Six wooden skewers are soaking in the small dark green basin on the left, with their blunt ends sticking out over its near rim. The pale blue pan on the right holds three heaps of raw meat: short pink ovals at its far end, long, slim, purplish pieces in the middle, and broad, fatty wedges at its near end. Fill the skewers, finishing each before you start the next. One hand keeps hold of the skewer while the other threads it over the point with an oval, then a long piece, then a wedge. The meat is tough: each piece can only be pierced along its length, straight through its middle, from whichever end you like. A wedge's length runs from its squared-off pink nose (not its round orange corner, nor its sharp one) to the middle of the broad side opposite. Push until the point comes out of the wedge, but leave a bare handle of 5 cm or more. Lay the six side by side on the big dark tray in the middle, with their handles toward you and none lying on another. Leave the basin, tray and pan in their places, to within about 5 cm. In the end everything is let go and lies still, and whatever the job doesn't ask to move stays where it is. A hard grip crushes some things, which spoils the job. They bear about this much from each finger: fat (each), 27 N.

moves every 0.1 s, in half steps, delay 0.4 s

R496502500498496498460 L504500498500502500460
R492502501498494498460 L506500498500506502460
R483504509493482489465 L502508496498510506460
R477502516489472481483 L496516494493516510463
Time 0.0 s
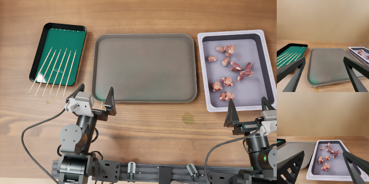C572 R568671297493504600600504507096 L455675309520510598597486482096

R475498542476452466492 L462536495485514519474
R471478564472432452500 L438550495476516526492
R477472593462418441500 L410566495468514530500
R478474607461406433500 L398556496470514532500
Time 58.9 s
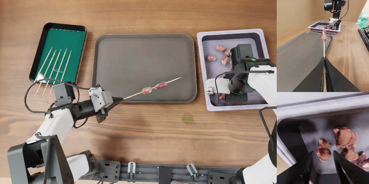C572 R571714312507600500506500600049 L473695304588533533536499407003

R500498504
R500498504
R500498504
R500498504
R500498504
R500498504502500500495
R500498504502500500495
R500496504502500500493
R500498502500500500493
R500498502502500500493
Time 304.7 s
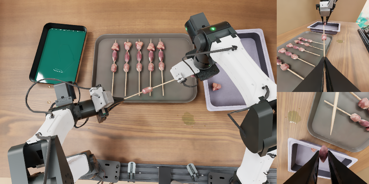C572 R538693326504600501458501591022 L473695304588533533535499406003

R493492510
R493492510
R493492510
R495494508
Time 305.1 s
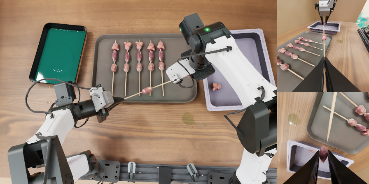C572 R536693326504600501456500590022 L473695304588533533535499406003

R496496504
hold
hold
hold
hold
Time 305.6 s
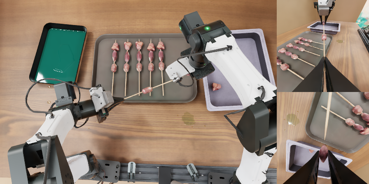C572 R535692327504600503456499590022 L473695304588533533535499406003

R500500498
hold
R498502496
R496502496
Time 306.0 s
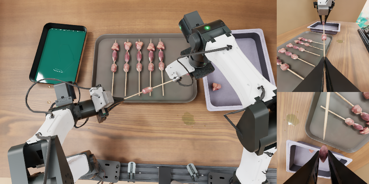C572 R535692328504600503457499590022 L473695304588533533535499406003

R492502493
R491504491
R489504491500502500490
R489504491
R487504489
R485504487498504500490
R471504482498506502490
R459502479500508502490
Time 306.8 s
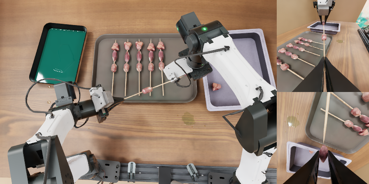C572 R533692327504600503457499590022 L473695304588533533535499406003

R436504471500506502490
R419504464498506502490
R413506463498504504490
R414506467
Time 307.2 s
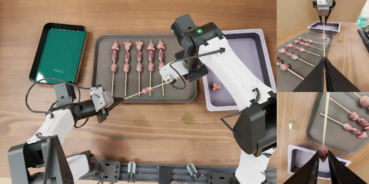C572 R530692325503600503458499591022 L473695304588533533535499406003

R422502468497502508490
R419502464493496512490
R421500460491494517490 L504500498
R419500460488492521490 L504500496
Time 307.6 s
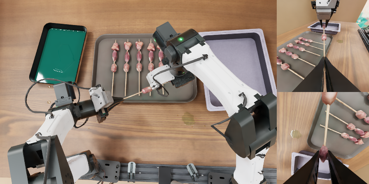C572 R520692322507600504460499591022 L473695304588533534536499407003

R421500458488490525490 L504500496
R421500458488490525490 L504500496
R423500456486490525490 L506498496
R425500458486490525490 L506498496
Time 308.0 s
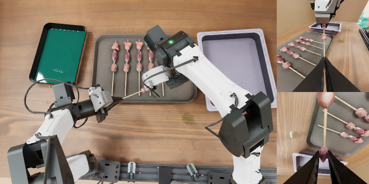C572 R518693322514599507462498593022 L472695304588533534537499407003

R425500458486490525490 L506498496
R427500458486490525490 L506498496
R429500459486490525490 L506498496
R429500461486488525490 L506498496
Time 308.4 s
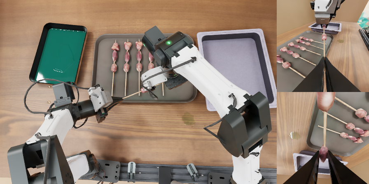C572 R517693322514599508463498593022 L472695304588534534537498407003

R431500461486490525490 L506498496
R431500461486490525490 L506498496
R433500461486490525490 L506498496
R433500461486490525490 L506498496
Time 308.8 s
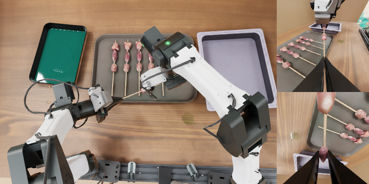C572 R517693321514599508463498593022 L472695304588534534537498407003

R433500461486490525490 L506498496
R437500463486490525490 L506498496
R438500465486492525490 L506498496
R440500465486492525490 L506498496
R442502466486492525490 L506498496
R442502466486492525490 L506498496
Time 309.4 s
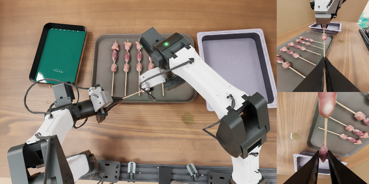C572 R516693321514599508462498592022 L472695304588534534537498407003

R444502468486492523490 L506498498
R446500468486492523490 L506498498
R448500470488494523490 L506498498
R448502470488494523490 L506498498
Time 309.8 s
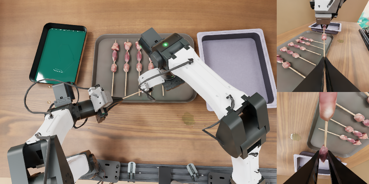C572 R515693320514599508461498592022 L472695304588534534537498407003

R450502470488494523490 L506498498
R454502470488494521490 L506498498
R458502473489494519490 L506498496
R460500473489494519490 L506498496
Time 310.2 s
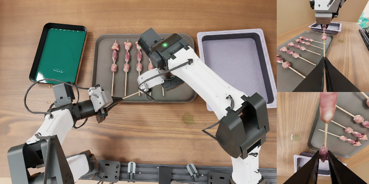C572 R514693320513599507461498592022 L472695304588534534537498407003

R464500475489496519490 L506498496
R468500477489496517490 L504498498
R469500480491496515490 L504498498
R473500482493496514490 L504496498
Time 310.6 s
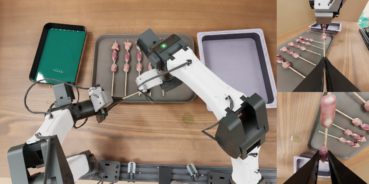C572 R513693319511599507460498592022 L472695304588534534537498407003

R479500486493498512490 L502496498
R485500487493498510490 L502496498
R494500494496500504490
R516498507
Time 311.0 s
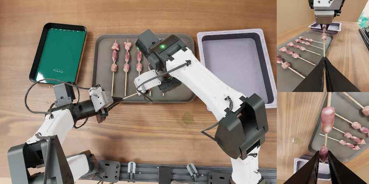C572 R511693318508600505459499591022 L472695304588534534537499407003

R519498509
R519498509
R519498511
R517498511504502496490
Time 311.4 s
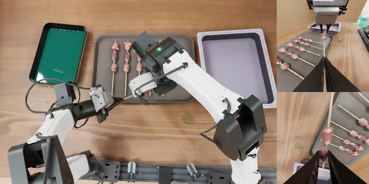C572 R506693315501600501457499590022 L473695304588533533536498407003

R517498511504502496490
R517500509502502494490
R516500507502502494490
R513498509504502496490
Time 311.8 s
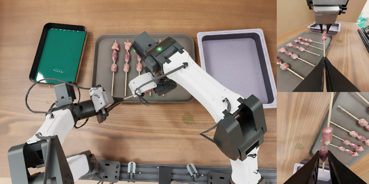C572 R505693315500600501457500590022 L473695304588533533536498407003

R513498509504502496522
R514500507504502494522
R512500505502500496514
R504500500
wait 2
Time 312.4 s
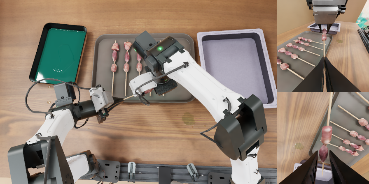C572 R506693316500600501458500591036 L473695304588533533536498407003

R500498498500500500506
R500496498502500500506
R506476502502504500500
R514456505502508500500
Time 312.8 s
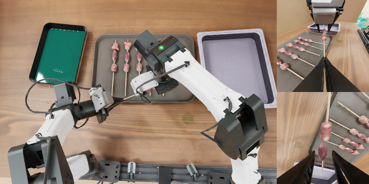C572 R507693316502600502458499591043 L473695304588533533536498407003

R531448510502546502500
R542446523508584505500
R554462522506624504500
R555478520506648504500
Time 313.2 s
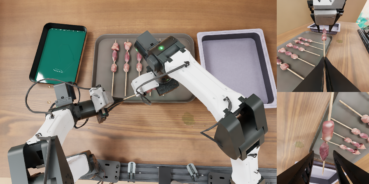C572 R509693314505600499458503591048 L473695304588533533536498407003

R555494510504660502500
R556506504500664502500
R556510506500666502500
R556510508500666502500
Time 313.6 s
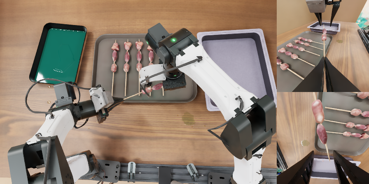C572 R516688317504600499496501600048 L473695304588533533536498407003

R558508508500666502500
R558508508500666504500
R560508507500666506500
R562508507500666506500
